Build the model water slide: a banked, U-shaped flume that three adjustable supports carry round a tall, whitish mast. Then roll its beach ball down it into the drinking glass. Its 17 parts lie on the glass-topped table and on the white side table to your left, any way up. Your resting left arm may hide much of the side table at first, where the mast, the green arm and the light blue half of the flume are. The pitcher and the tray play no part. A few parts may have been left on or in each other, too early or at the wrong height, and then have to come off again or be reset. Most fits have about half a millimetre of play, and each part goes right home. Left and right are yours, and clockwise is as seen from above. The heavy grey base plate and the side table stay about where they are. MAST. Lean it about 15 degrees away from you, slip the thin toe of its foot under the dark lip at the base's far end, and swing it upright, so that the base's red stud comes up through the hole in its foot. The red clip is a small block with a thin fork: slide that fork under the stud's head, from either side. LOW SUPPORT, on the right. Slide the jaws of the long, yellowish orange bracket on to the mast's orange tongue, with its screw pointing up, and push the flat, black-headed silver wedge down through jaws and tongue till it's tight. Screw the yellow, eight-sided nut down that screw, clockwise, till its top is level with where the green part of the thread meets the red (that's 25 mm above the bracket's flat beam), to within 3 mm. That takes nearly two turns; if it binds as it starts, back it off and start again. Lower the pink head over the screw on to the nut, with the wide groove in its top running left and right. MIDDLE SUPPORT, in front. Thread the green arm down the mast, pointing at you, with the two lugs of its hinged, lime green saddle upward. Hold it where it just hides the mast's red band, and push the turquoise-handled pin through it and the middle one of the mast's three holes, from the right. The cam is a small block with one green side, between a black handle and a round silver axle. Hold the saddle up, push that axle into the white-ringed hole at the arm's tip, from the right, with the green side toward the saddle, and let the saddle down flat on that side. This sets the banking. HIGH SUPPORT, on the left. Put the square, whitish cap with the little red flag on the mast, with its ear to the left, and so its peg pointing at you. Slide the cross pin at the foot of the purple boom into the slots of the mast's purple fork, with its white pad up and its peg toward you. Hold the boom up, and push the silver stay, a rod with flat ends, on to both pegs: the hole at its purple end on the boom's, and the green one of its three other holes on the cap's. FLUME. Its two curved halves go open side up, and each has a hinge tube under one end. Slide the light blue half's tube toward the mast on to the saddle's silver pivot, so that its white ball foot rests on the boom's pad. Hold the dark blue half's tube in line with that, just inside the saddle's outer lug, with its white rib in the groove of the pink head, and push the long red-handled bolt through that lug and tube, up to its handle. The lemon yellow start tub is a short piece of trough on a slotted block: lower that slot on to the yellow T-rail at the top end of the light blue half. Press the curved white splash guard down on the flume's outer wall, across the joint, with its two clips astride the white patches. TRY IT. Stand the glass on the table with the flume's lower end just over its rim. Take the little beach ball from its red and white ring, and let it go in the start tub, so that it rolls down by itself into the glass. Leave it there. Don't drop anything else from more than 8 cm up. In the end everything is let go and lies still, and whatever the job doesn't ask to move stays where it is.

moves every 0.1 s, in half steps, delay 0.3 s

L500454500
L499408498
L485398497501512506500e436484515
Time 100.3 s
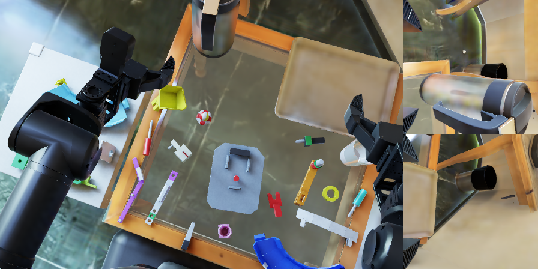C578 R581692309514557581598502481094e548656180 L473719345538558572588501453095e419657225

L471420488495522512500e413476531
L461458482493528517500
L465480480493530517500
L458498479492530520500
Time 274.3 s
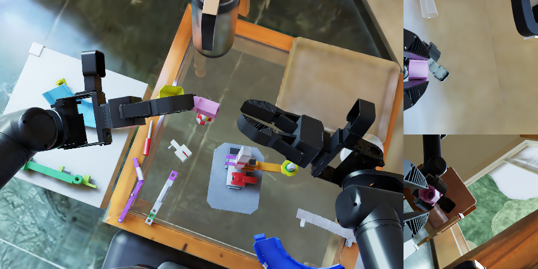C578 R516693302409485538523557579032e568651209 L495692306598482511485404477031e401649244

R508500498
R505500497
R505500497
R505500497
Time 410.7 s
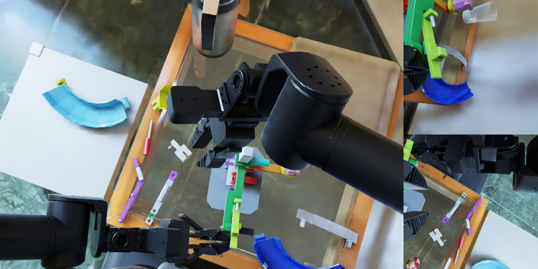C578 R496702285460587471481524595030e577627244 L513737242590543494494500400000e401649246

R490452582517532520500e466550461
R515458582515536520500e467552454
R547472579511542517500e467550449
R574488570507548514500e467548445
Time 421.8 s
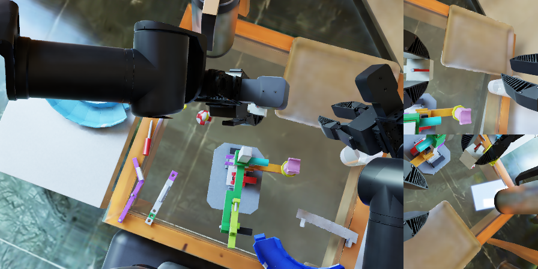C578 R560712304462585537579509560030e557656202 L527717309550587504486513402030e425623294

L473464460498500514490e504470516
L471470461500502513490e503472514
L471474465500504513490e504476512
L472480472499504512490e502482508
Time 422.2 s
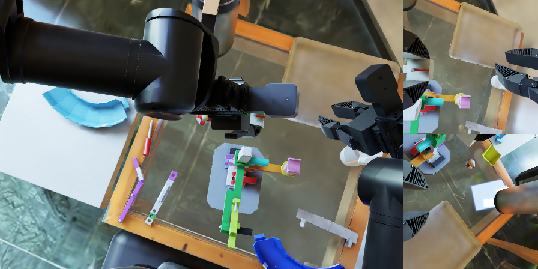C578 R560712304462585537579509560030e557656202 L524709301541591505491509401030e426616297

L481484481501504506490e501486506
L487490489e500492504
L491500496e501496502
L495504498
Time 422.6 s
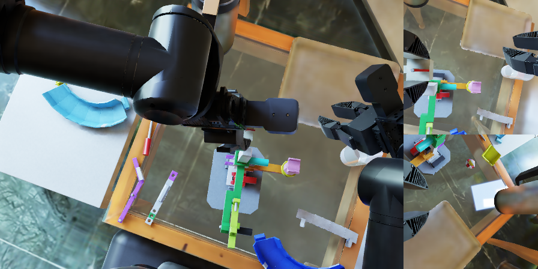C578 R560712304462585537579509560030e557656202 L518704294534594503489508401030e427612299

L497502499
hold
hold
L504498487496502506490
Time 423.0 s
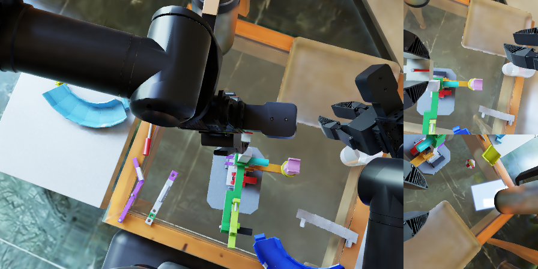C578 R560712304462585537579509560030e557656202 L517703293533594503488508401030e427611300

L510496475494504510490
L517492476496506509490
L511494483496504506490
L511494487497502504490
L505496493
L504504498
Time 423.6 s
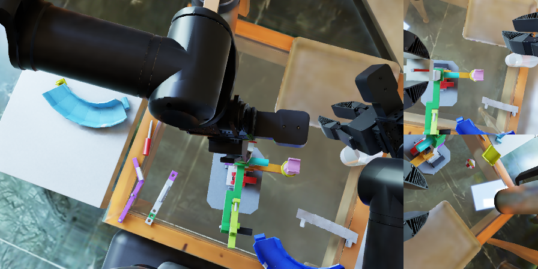C578 R560712304462585537579509560030e557656202 L519702288527596499484503401030e432610300

L502512499499500503490
L500516496
L500516496
L498512496
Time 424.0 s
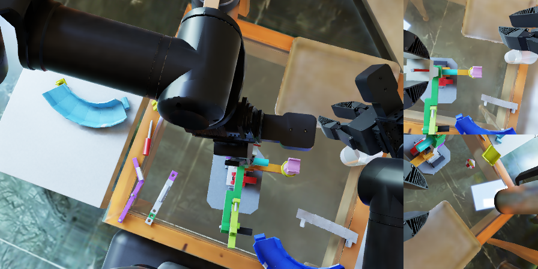C578 R560712304462585537579509560030e557656202 L520702287526597498484502401030e435610300

L501506497
hold
hold
hold
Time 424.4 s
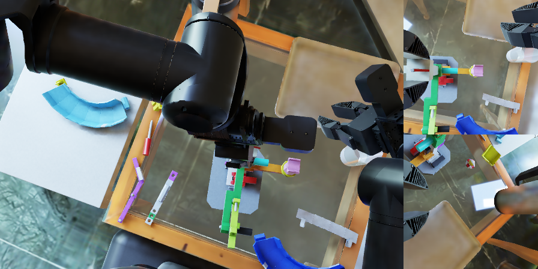C578 R560712304462585537579509560030e557656202 L520704286525597498484502401030e436611300

hold
L499506498
L498512501
L497516499
L499516498
L499512498
L500510500
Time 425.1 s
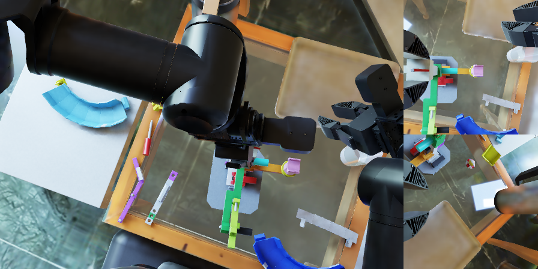C578 R560712304462585537579509560030e557656202 L520706286525597498484502401030e436612300

L500512500
L500512500
L497506499
L500502500
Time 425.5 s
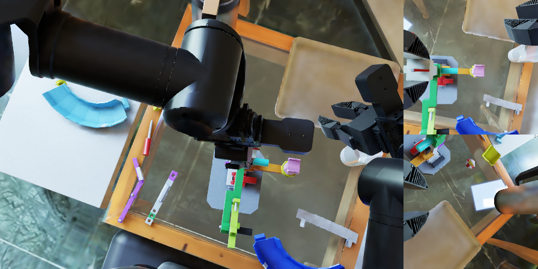C578 R560712304462585537579509560030e557656202 L520708286525597498484502401030e436613299

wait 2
L500504500
L500506500
L498508501
L500508500
L500510500
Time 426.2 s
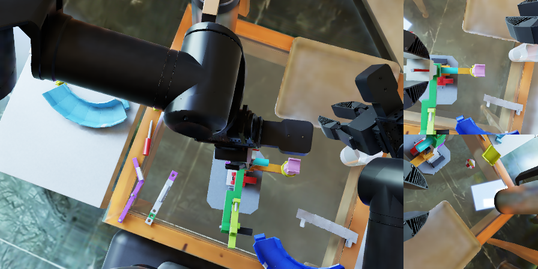C578 R560712304462585537579509560030e557656202 L520710286525597498484502401030e436614299

L500508500
L500508500
L500508500
L500510500
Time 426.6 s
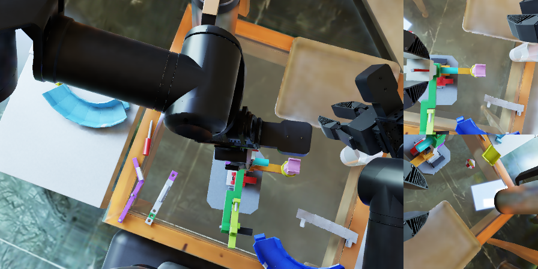C578 R560712304462585537579509560030e557656202 L520712286525597498484502401030e437614299

L500510500
L500506500
L496504500
L496504500
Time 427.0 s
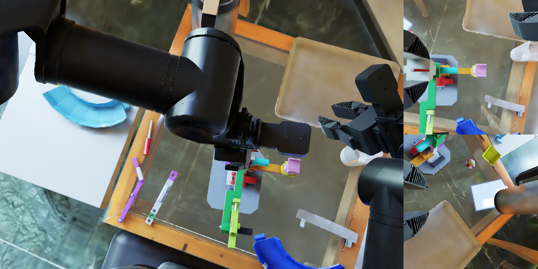C578 R560712304462585537579509560030e557656202 L520713286525597497484502401030e437615298

L496504500
L496504500
L496504500
L496504500
L496504500
L496504500
L496504500
L496504500
L496504500
L496504500
L496504500499500503517
L496504500499500503517
L496504502500500500514
L500500500500500500506
hold
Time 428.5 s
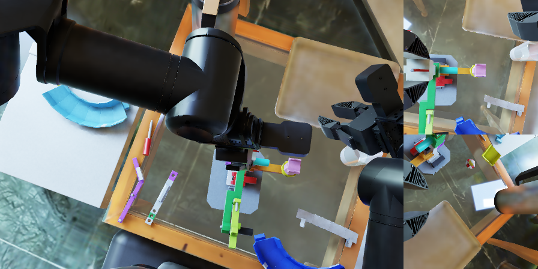C578 R560712304462585537579509560030e557656202 L520713286525597497484501401035e437615298

hold
hold
hold
L494470501
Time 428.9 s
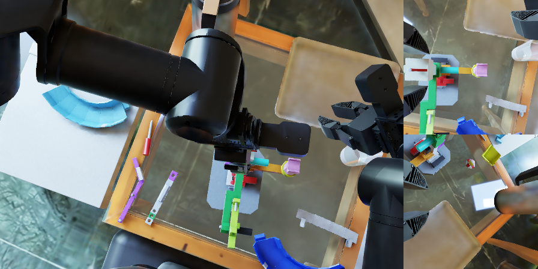C578 R560712304462585537579509560030e557656202 L520714286524597497484501401045e437615298

L487442502
L471448517504490495485
L455470526507482492485
L438502528507474492489
L441518526506470490500
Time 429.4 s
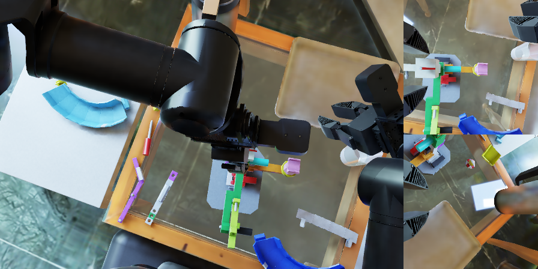C578 R560712304462585537579509560030e557656202 L518707286525597498485502401043e433613299

L455520512504480494500
L459526508503478496500
L453536513503468496500
L460530505500478500500
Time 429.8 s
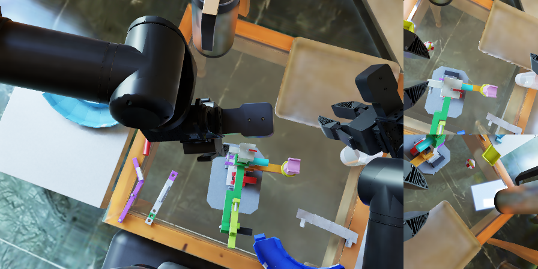C578 R560712304462585537579509560030e557656202 L507707293530595508503508400031e418615296

L469534496496478502500
L470546498496468502500
L458566488492462506500
L465568480490464507500
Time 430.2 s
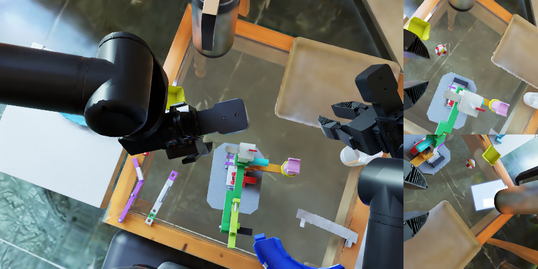C578 R560712304462585537579509560030e557656202 L499713295530594515521509403031e410619292

L473568478488466508500
L476568474487466509500
L486540485492480506500
L486540485492480506500
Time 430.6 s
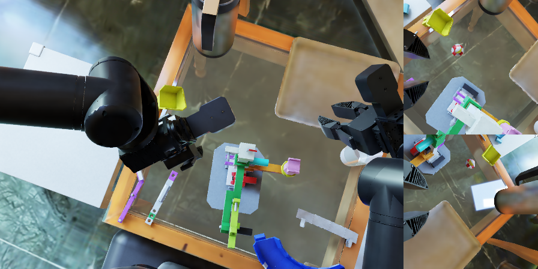C578 R560712304462585537579509560030e557656202 L492725293521596517545506411031e408626287

L483554484490470507500
L485542483492480506500
L485542483492480506500
L483554484490470507500
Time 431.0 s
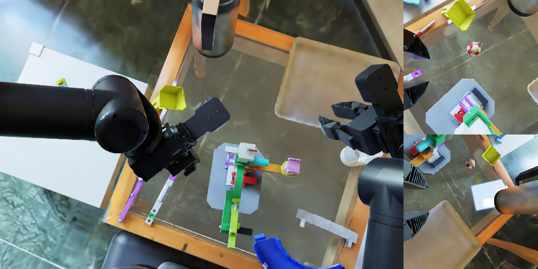C578 R560712304462585537579509560031e557656202 L489735289514598514561503421031e411631283

L482542482492480506500
L486536485494482505500
L489538488494478505500
L485542483492480506500
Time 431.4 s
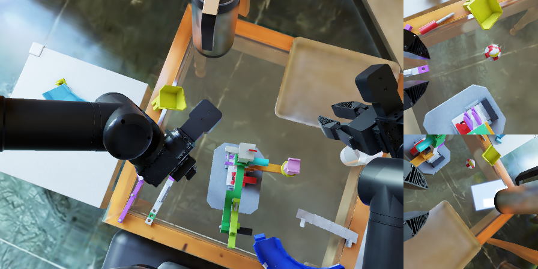C578 R560712304462585537579509560031e557656202 L486745286507599509573501432031e413636279

L489524492496488505500
L493518495497490504500
L495520494496488502500
L493522490495490503500
